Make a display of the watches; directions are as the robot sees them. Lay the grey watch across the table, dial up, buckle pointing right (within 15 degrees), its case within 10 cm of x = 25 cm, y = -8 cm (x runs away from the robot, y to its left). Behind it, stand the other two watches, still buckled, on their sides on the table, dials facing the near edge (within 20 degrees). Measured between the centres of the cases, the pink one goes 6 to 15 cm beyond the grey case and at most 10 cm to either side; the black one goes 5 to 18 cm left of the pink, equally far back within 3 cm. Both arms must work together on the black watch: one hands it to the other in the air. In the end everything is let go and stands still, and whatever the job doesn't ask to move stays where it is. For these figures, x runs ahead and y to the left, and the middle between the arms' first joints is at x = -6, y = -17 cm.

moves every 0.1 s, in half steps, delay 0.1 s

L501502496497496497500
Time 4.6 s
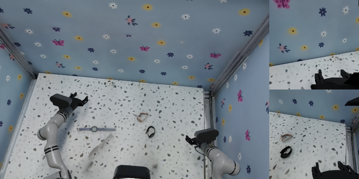C565 R579795321485582555597501524062e568756239 L425793375526556578595499469062e425753261

L504504492492494494500
L510512484484490489500
L513512481480484483500
L516514478477482482500e494498500
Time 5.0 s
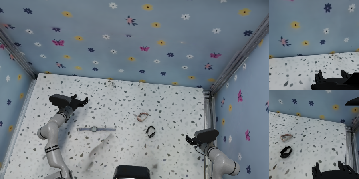C565 R579795321485582555597501524062e568756239 L425795372524561575597490477062e425753262

L518516477475480483500e490496501
L505514475476478485500
L507512477477478487500
L515514476476478485500
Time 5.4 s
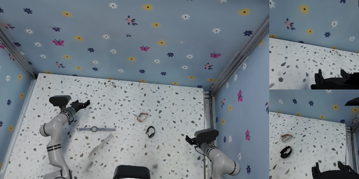C565 R579795321485582555597501524062e568756239 L428798367521571567597474497062e425752263

L519516475476478485500e499496511
L517514475479476486500e494494508
L508510479479476488500
L508512479477474488495
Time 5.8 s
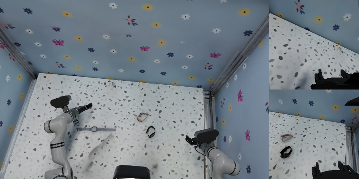C565 R579795321485582555597501524062e568756239 L431802362519580557591464520062e426751265

L513512477477474488495
L517516475478474490500e494492515
L517516475478474490500e488490514
L507512477479472492500
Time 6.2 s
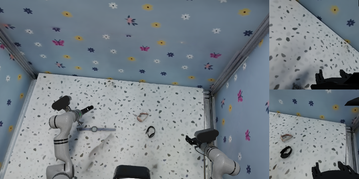C565 R579795321485582555597501524062e568756239 L434805356515587547581462545058e427750269

L508512479479472492500
L516514478479472492500e498488520
L517514475479470494500e493488517
L509510476482470495500
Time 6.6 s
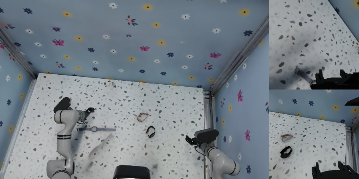C565 R579795321485582555597501524062e568756239 L436808351512593535565466568058e428748273

L507512477480470496500
L515514476480470496495
L518512477482470497495e498486520
L517514475480470498500e494484519
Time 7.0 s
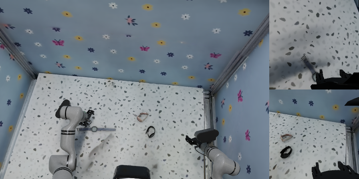C565 R579795321485582555597501524062e568756239 L438811346507597523545476586055e430745277

L507512477481470500500
L510510480484470501500
L515510480485474501500
L512508486490482501500e492484515
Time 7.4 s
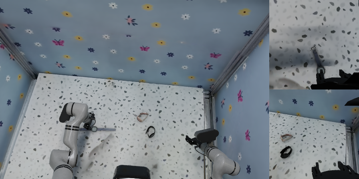C565 R579795321485582555597501524062e568756239 L440814341504599511523488597053e431743281

L509506489490486503500e483484514
L500504494492486502500
L504502494494486502500
L506504492494486500500
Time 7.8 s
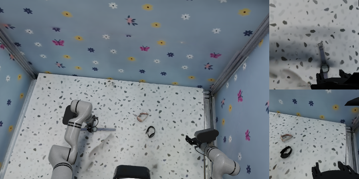C565 R579795321485582555597501524062e568756239 L442816338501600505511495599053e430740284

L507504489492488501500
L508504491494488502500e495486512
L507502496498494501500e492490507
hold
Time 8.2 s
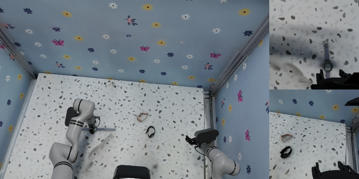C565 R579795321485582555597501524062e568756239 L443817336500600500503500600053e431739285

L496500501
hold
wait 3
L498506501
L498512501
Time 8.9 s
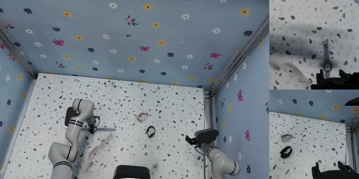C565 R579795321485582555597501524062e568756239 L443817336500600500502500600053e430738285

L499512498
L501512497498498501500
L501516497
L504510501
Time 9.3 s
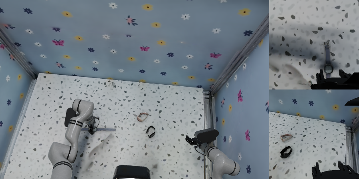C565 R579795321485582555597501524062e568756239 L442820336500600500501500600053e430739285

L504510499
L504514499500500500500
L501514496e491500499
L503514497e491500499
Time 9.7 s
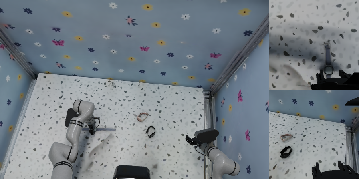C565 R579795321485582555597501524062e568756239 L442822336500600500501500600053e431739285

L498512501
L498512501
L500512500
L502514499
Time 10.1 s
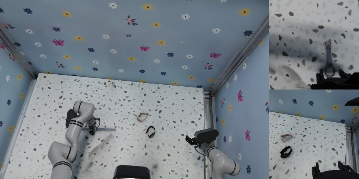C565 R579795321485582555597501524062e568756239 L442824336500600500500500600053e430738285

L504510499
L506508498
L504508499
L504508499
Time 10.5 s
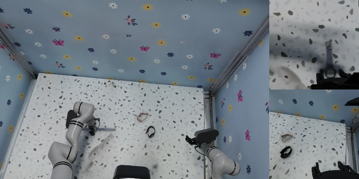C565 R579795321485582555597501524062e568756239 L442826336500600500500500600053e430739285

L504508499
L504510501
L506510500
L500500500
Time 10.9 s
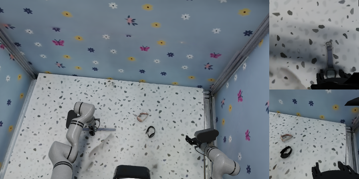C565 R579795321485582555597501524062e568756239 L441827336500600500500500600052e431738285

L500500500
hold
hold
hold
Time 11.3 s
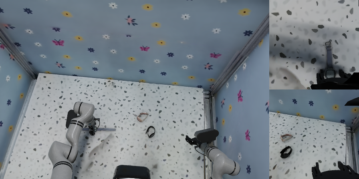C565 R579795321485582555597501524062e568756239 L441827336500600500500500600052e431738286

hold
L500500500500500500468
L500500500500500500468
L499500498500500500480
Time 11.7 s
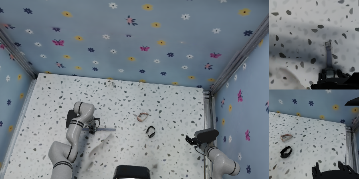C565 R579795321485582555597501524062e568756239 L441827336500600500500500600036e430738286

L499500498500500500489
L501500497500500500489
L502500499500500500489
L500492500
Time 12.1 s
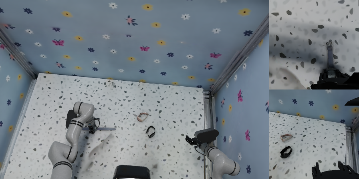C565 R579795321485582555597501524062e568756239 L441827336500600500500500600032e430738285

L502482499
L501464502
L498454501
L497462503
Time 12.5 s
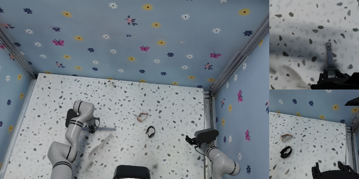C565 R579795321485582555597501524062e568756239 L442822336500600500501500600032e430738285

L496472501
L498484501
L499494503
hold
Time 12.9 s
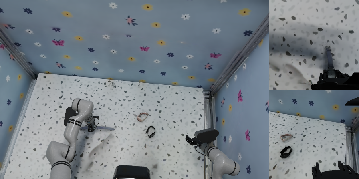C565 R579795321485582555597501524062e568756239 L442818336500600500501500600032e428737286

hold
L500492500500506500490
L502486499500510500490
L506476498501522502490
L510466497500532500490
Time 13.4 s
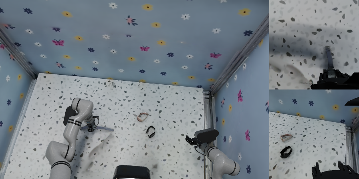C565 R579795321485582555597501524062e568756239 L442816335500600499507501600032e428737286

L510462497502536499490
L507462496503538501490
L511472490500538500490
L513478487500538500490
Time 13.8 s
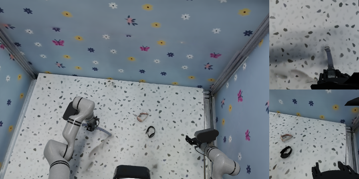C565 R579795321485582555597501524062e568756239 L444809334500600500534500594032e426736287

L517486486500538500490
L518494484500538500490
L520496483500538500490
L522496482500538500490
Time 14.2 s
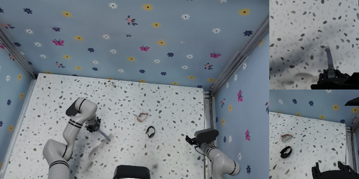C565 R579795321485582555597501524062e568756239 L448806331500600500560500580032e426736286

L524498482498538501490
L525498481498538501490
L526496483500538500490
L526496483499538498490
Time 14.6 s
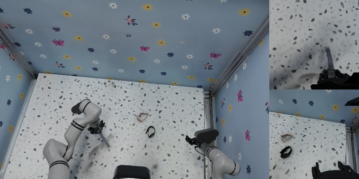C565 R579795321485582555597501524062e568756239 L452805328499600500580501560032e426736286

L525496481499540498490
L525496481500540500490
L524498482500538500490
L525496481500538500490
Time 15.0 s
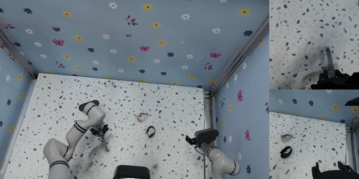C565 R579795321485582555597501524062e568756239 L457805324499600500594501534032e426736286

L526496483500538500490
L526496483499540498490
L526496483499540498490
L524496484500538500490
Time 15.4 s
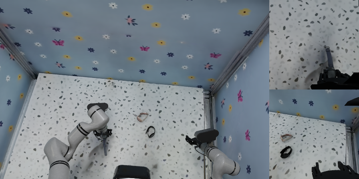C565 R579795321485582555597501524062e568756239 L461804320499600499600501506032e426736287

L525498486502538499490
L526500483500540500490e498490507
L528502482499540498490e499490509
L523498488501538497490
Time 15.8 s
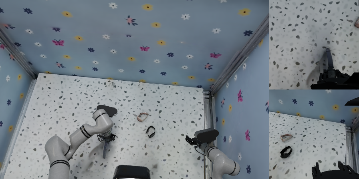C565 R579795321485582555597501524062e568756239 L466804316499600499597501477032e427735288

L523500486502538499490
L525500486502538499490
L527502485500538500490
L529502484500540500490
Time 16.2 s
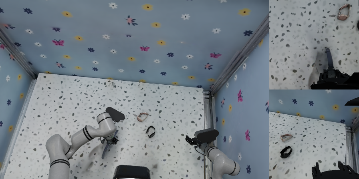C565 R579795321485582555597501524062e568756239 L470805313499600500587501450032e427734289

L530500484499540498490
L528500482499540498490
L528502482501538497490
L530502482501538497490
